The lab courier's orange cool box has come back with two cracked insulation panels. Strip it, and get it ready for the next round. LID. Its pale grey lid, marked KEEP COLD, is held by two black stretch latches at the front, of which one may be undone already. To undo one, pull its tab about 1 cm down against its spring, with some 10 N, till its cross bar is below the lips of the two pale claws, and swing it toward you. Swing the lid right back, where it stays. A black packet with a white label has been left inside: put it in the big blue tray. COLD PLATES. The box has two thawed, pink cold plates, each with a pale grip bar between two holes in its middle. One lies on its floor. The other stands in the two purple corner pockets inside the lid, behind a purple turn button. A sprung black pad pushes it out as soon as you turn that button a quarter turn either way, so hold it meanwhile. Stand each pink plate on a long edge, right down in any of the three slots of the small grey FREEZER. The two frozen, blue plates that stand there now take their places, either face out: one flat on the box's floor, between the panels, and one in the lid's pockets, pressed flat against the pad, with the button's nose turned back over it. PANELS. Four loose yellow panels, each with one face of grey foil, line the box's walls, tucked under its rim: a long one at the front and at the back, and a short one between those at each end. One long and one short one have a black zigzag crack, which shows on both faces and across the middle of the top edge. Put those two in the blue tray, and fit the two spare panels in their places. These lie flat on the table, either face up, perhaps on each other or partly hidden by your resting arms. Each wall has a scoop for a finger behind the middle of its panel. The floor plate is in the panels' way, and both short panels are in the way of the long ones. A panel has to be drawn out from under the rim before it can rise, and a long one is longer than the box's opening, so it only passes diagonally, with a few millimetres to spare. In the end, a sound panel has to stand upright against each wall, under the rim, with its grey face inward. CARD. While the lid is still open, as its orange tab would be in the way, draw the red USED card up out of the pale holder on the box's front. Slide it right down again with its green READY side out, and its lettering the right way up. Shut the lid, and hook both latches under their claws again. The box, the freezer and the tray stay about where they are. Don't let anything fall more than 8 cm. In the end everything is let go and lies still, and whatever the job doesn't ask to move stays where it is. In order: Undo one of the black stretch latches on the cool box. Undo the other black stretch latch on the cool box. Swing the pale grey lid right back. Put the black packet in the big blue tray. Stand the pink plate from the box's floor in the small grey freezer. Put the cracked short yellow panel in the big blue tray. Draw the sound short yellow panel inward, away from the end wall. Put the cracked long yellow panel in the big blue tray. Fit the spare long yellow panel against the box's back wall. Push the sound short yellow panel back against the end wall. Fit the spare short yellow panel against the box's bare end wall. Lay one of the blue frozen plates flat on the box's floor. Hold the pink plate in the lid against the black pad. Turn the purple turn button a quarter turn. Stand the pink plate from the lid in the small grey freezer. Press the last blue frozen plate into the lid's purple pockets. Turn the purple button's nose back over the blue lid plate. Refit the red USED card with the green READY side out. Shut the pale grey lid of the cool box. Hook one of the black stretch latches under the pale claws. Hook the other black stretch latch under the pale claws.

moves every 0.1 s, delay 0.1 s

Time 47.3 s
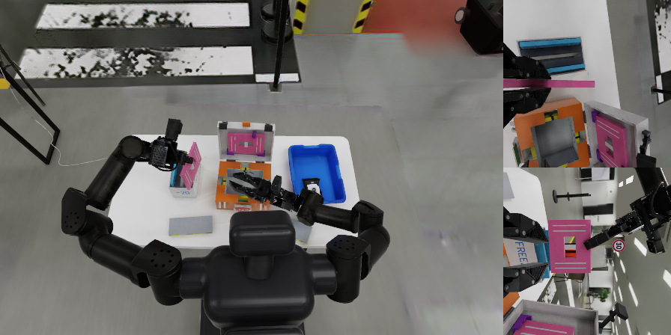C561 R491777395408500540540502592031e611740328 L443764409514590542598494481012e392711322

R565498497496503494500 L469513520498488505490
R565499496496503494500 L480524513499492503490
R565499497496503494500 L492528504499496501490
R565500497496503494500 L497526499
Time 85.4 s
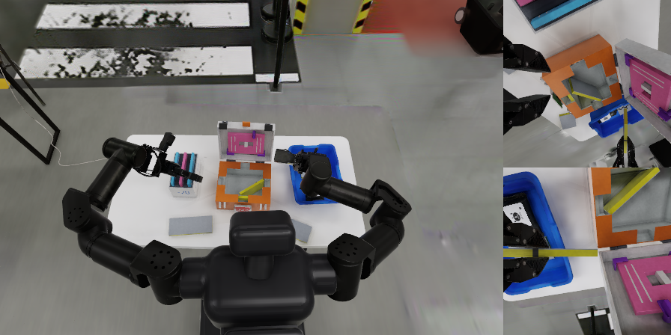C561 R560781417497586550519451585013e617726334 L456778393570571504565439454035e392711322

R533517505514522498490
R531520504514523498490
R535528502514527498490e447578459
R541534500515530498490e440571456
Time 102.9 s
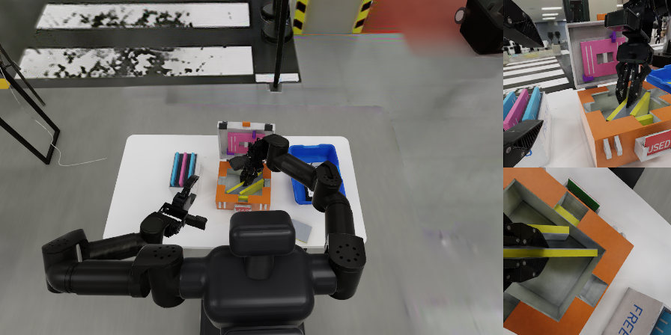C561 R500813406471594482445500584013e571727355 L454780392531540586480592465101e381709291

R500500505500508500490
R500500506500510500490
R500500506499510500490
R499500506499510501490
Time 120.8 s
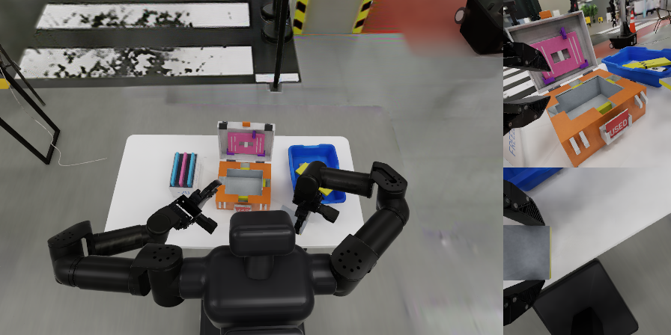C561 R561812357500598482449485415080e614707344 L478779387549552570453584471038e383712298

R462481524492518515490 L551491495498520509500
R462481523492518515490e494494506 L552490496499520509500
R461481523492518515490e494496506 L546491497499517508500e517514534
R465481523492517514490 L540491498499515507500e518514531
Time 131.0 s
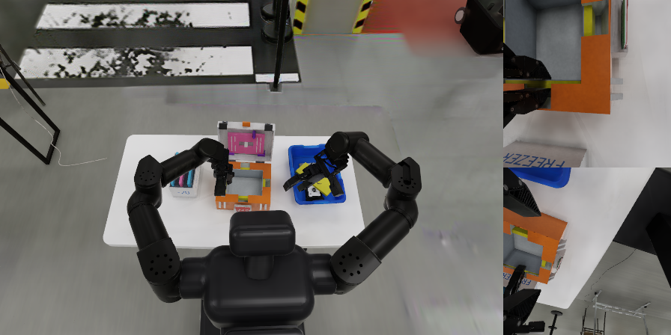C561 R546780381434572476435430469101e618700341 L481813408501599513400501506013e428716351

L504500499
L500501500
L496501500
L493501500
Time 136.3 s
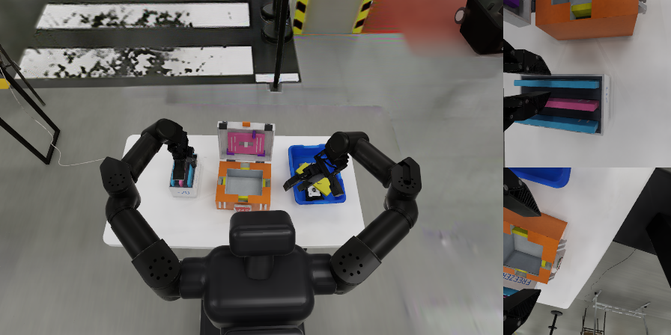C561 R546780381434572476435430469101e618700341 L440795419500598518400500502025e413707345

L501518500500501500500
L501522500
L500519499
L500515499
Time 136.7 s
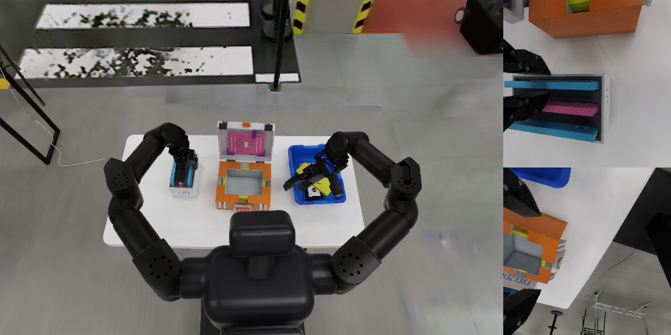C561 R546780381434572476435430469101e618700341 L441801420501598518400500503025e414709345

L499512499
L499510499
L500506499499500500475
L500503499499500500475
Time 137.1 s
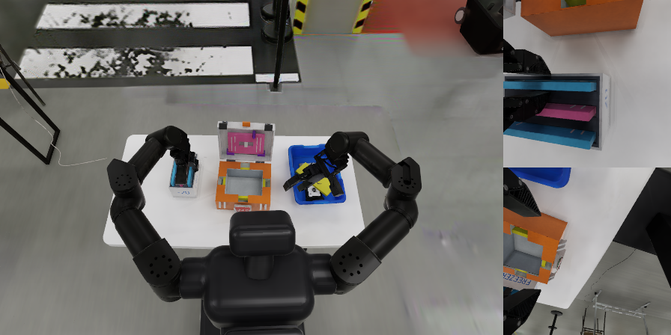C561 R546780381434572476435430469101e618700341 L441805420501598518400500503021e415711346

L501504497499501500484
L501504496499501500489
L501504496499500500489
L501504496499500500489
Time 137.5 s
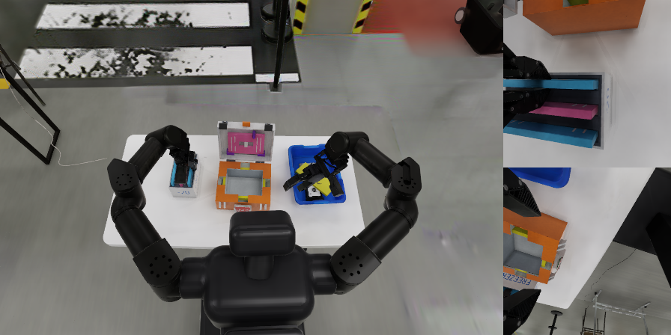C561 R546780381434572476435430469101e618700341 L440805420501598518400500503012e416710346

L501504496
L501504496
L501504496
L501504497
L501504496
L501504496
L501504496
L501504496
L501504496
L501504496
L501504496
L501504496
L501504496
R494500502497502500460 L501498497
R489499504494505501460 L501493498
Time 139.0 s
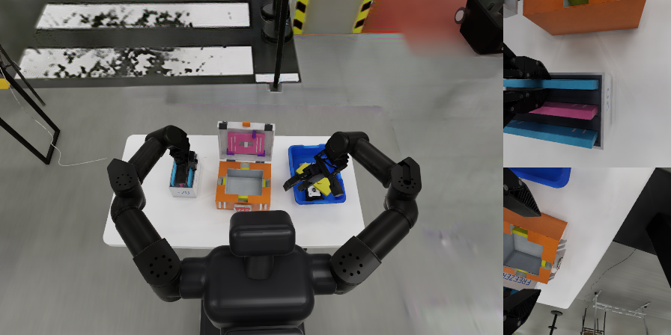C561 R545780382434571476435429471096e616700343 L441805420501598518400500502012e416710346

R480500509488510501460 L500483499
R472502512482514501460 L500475499
R467503515480516501467 L501469500
R469505517479518501477 L501466500
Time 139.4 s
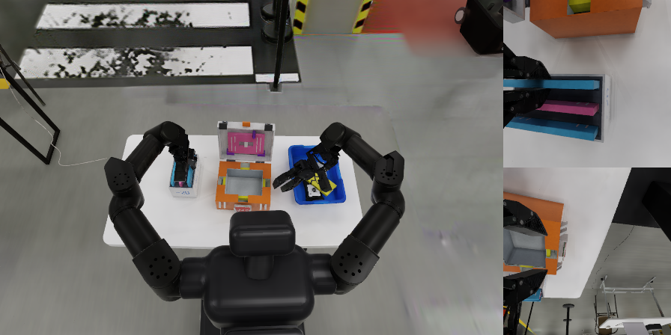C561 R533778385427563473436424496046e608703349 L441798420500599517400500502012e415708346

R469506517478518500490 L500465501
R470508516478517499500 L500464502
R469509515478517499500 L500464503
R469509515478518499500 L500464503
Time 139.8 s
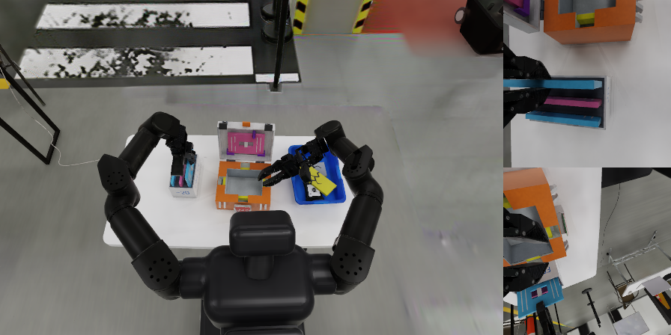C561 R517776392418550474443426536030e593707356 L441785419501599516400500503012e413702345

R466510514476518500500 L504459501
R464508511476517501500 L508455500501501498490
R463508509476516501500 L525471493501503495490
R462503509477516502500 L539489487501503494490
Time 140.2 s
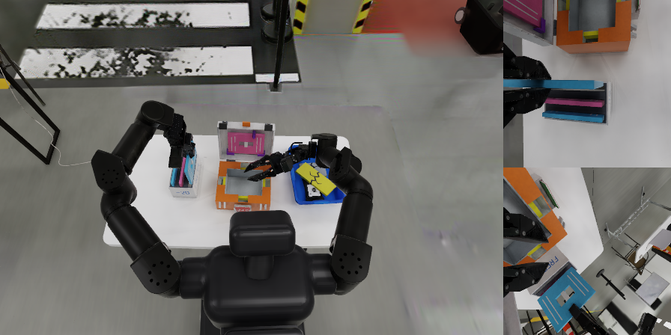C561 R500778401410540484463446576030e587711358 L446769418504598517400504504012e412697345

R461501509478516503500 L536499486500504495490
R460499510478516503500e498503500 L524499491500503496490
R460498511478516503500e496503500 L509498497
R459495511478517504500 L502498500e499505499
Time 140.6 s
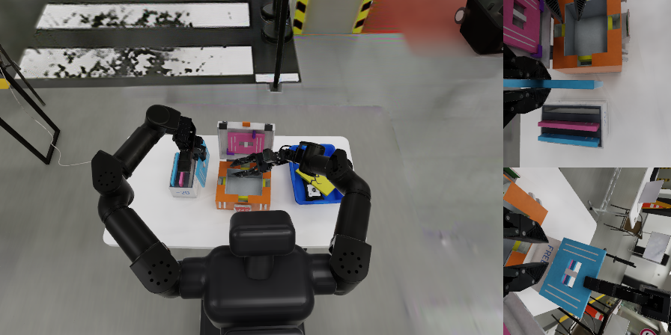C561 R486778407406534494484470594030e585711358 L457769413511598516401509508012e410697344

R463497510481515503500 L500497502e500504500
R467498507483512503500 L500498501
R478499506489508502500 L500498501
R486500502493505501500 L500498501
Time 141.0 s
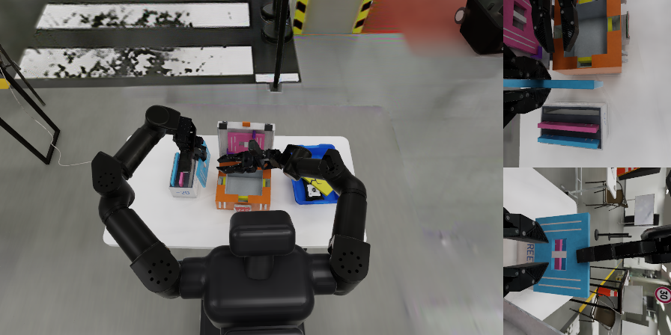C561 R470777411405530506506498600030e581712359 L457769413511598516401510508012e410698343

R494500503497503500500 L500498501
R497499499e503505498 L500498501
R500499500e504505498
R500499502
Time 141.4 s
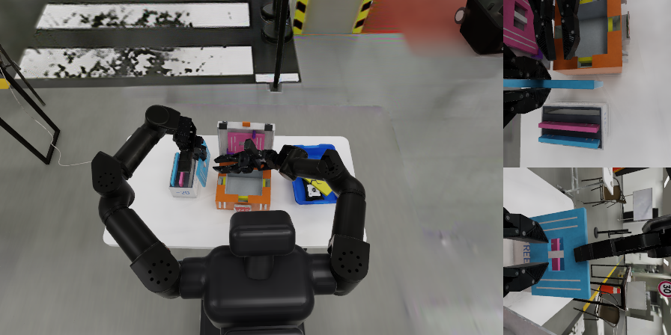C561 R469778412405531508508500600030e581712359 L457769414511598517401510508012e410698343

R500500500
hold
hold
hold
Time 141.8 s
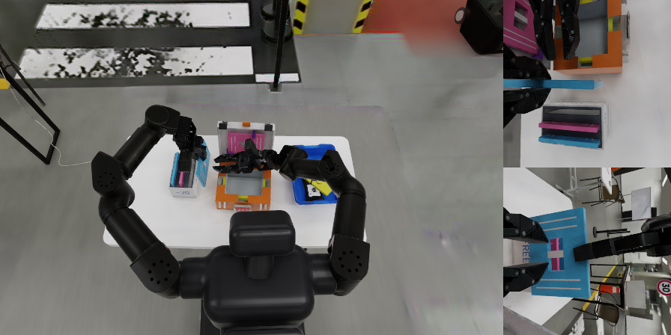C561 R469777412405530508508500600030e581713359 L457769414511598517401510508012e410698343

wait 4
R492500501501499501500
R484500502503499501500
R477501502504499501500
R476501503504499501500
R479503503
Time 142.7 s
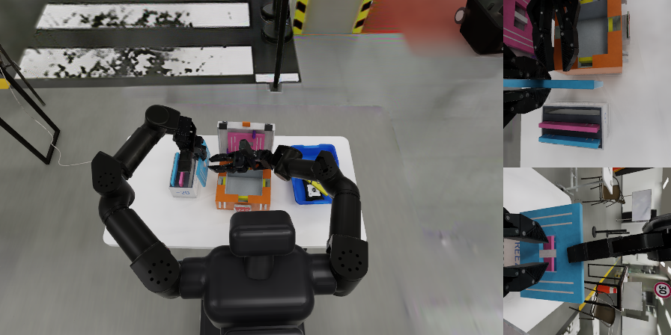C561 R461778413405529508507496600030e575716359 L457769414511598517401510508012e410698343

R484504503e487514497
R492503502500500500470e495510497
R497499501500500501470
R499499501500500500481
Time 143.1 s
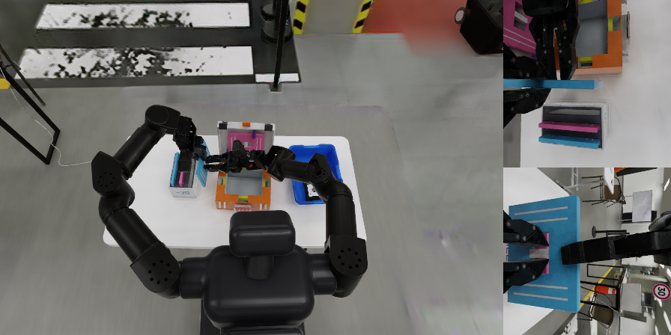C561 R457779413404529508507495600017e571719358 L457769414511598517401510508012e410698343

R500499500500500500487
R500499500500500500487
R499499500500500500487
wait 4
L500500499500500500523
L500500499500500500523
L500500500500500500519
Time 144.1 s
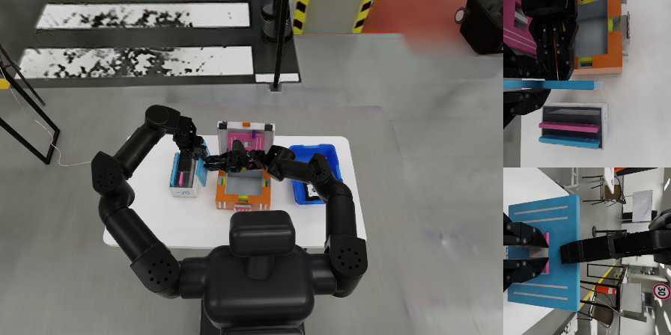C561 R457779413405529508507495600014e571719358 L457769414511598517401510508021e410698343

L499501500500500500507
hold
hold
hold
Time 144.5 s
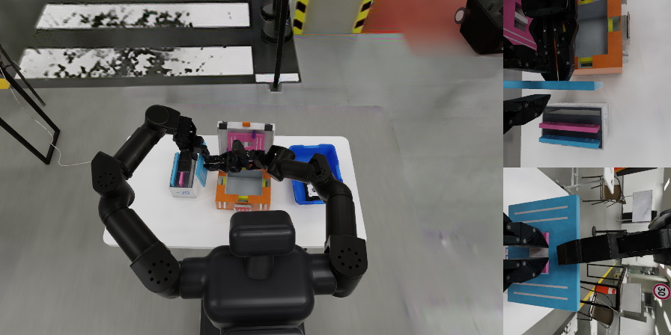C561 R456779413405529508507495600014e571719358 L457769414511598517401510508034e410698343

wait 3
L498487498
L497474496
R504500497502497498490 L485463494
R507501495505495495490 L474460490
R514502490510490488490 L470475492
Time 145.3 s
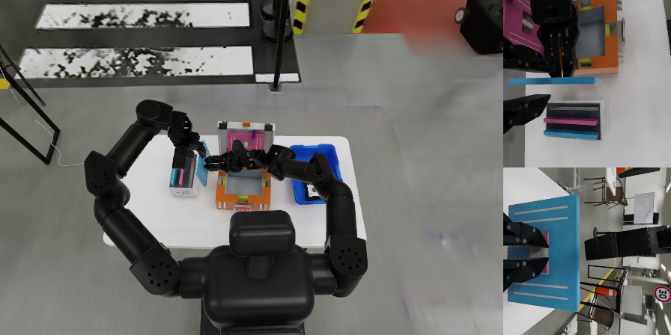C561 R457779413405531506504492600014e571717359 L453758411511598516401510509034e408694341

R519503485513485482490 L473492495
R523501485515482480490e510466506 L484500497
R524502484516482479490e509467504 L495499500
R523499486515483480490
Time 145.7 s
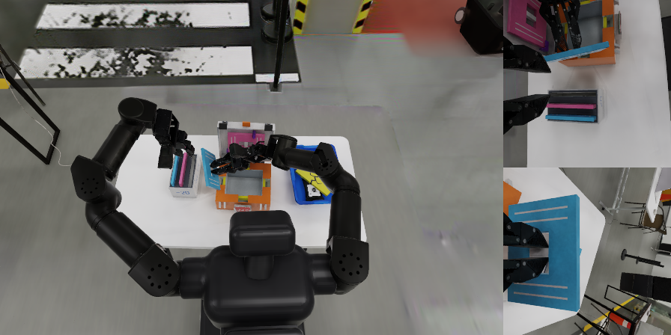C561 R468782406419558494474474593014e574703361 L445754409511598517401510508034e404692338

R523499484516481480490
R525504488517481479490
R525507490516481478490
R525507495516481478490e491478499
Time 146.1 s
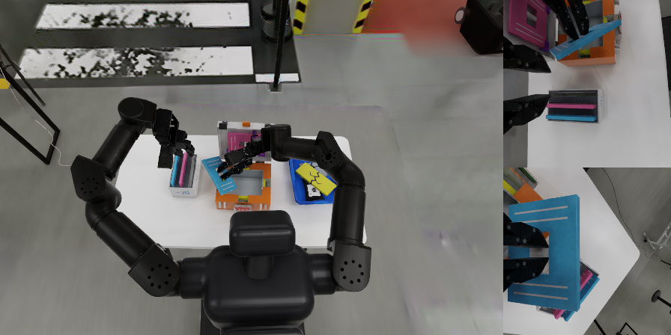C561 R476782401439579491445466576014e573690362 L445754409511598517401510508034e404692338

R525508498517482478490e492483498
R521507500516482480490
R521508501516481479490
R525512507516482479490
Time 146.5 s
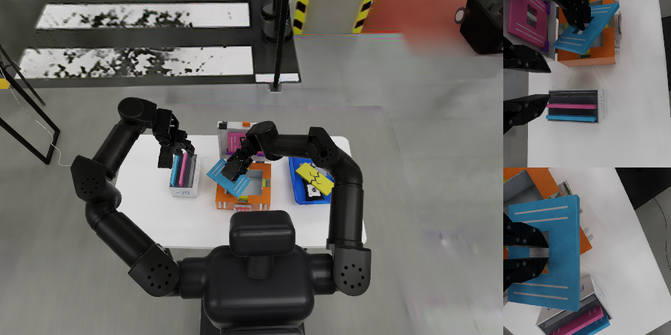C561 R488787401473596502414475545014e567682361 L445754409511598517401510508034e404692338

R526513510516482478490e488499499
R527513511516482478490e491506501
R519513507515483481490
R517516505513485483490
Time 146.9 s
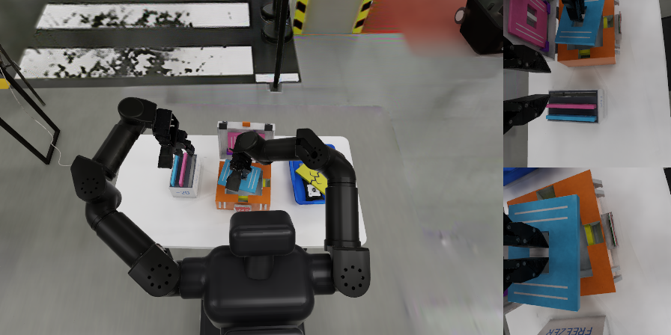C561 R498792406500598522401496516014e561681360 L445754409511598517401510508034e404692338

R518518506511488485490e493514502
R512521504506494491490e503524505
R502525497
R500514500
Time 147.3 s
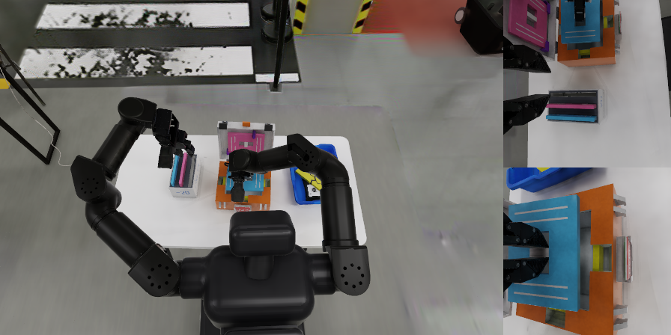C561 R502799407510594532401509505014e557684361 L445754409511598517401510508034e404692338

R501504501
hold
hold
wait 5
R500504501
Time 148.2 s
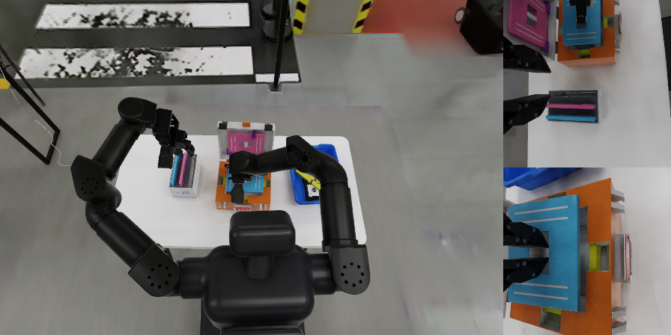C561 R503801407510594532401509506014e557688361 L445754409511598517401510508034e404692338

R500507501500499500490
R500511501e510519503
R501512501499499501490e513524503
R495510494498500502490
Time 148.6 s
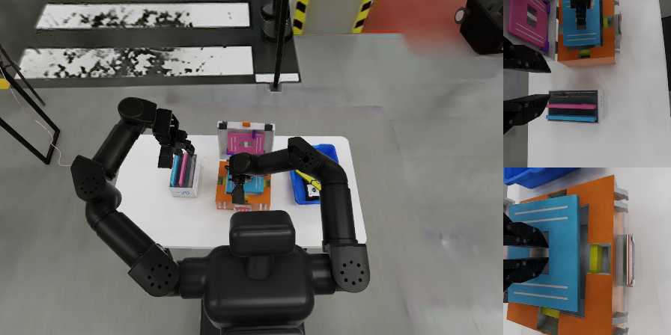C561 R503804408510594533401509504014e559691361 L445754409511598517401510508034e404692338

R491503492
R493505494496500503490e509517501
R498511498493500506490e517524501
R499515497491501508490
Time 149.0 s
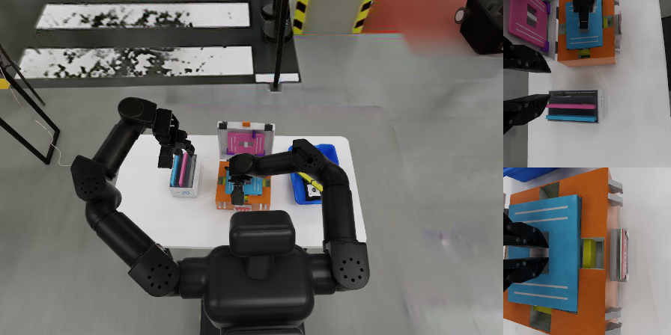C561 R501807407505596528400505503014e562697362 L445754409511598517401510508034e404692338

R498514498491500507490
R500519499494500504490
R502525501e502528497
R502530500e500533495
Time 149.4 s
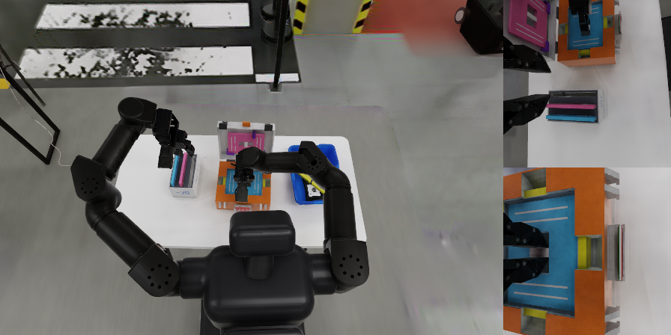C561 R501813407499598521400499503014e564704362 L445754409511598517401510508034e404692338

R500532498
R500527498
R501520499
R501515500e499518495
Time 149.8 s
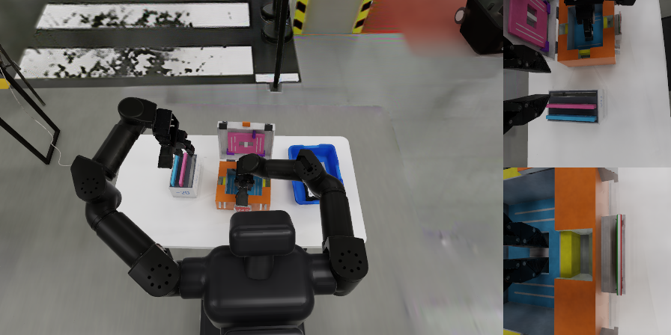C561 R501825407499598520400499503014e562715360 L445754409511598517401510508034e404692338

R500512500e501518495
R500507498
R500502499
hold
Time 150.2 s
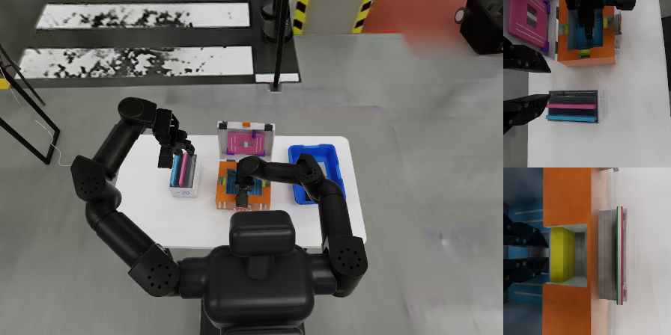C561 R501828407499598520400499503014e562719358 L445754409511598517401510508034e404692338

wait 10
R500501499500500500514 L503500501500496498491
R500500499500500500514 L507500502499492497490
R501500499500500500512 L513501503498483493493
R500500499500500500505 L519502505498476490500
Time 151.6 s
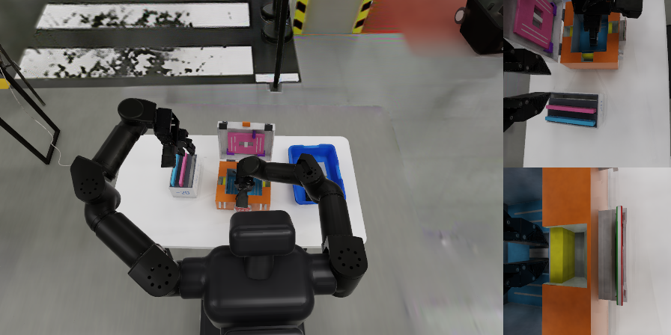C561 R501828407499598520400499503024e562719358 L447753410514597518401514498026e403692337

R500493500e506504499 L521503504498473489500
R500486500e510502500 L524503504497472488500
R497474500 L525501504497472487500
R497465501 L525501505498471487500
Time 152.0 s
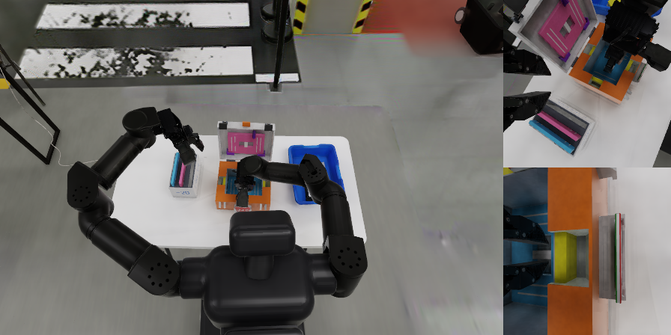C561 R502825406500598520400499504027e565719358 L457753413522595522414530458025e398695332

R498451503 L525501505498471487500e494514493
R498441502 L525501504498472487500e498515497
R497444504501504505500e524485502 L526501504498472487500
R496451505501507508500e528493498 L526501504498472487500
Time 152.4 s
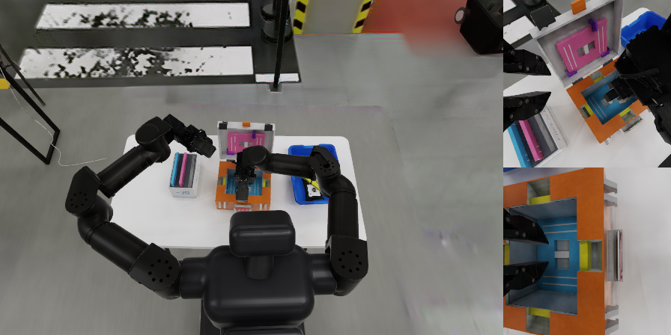C561 R502806407499598520400498505027e573711360 L466753417529591531449542425025e397700330

R497471504500515516500 L528501504498472487500
R495484505501522523500 L528501504497472488500
R500493504500524524500 L528500505498473488500
R496492502500523525500 L528499505498473487500
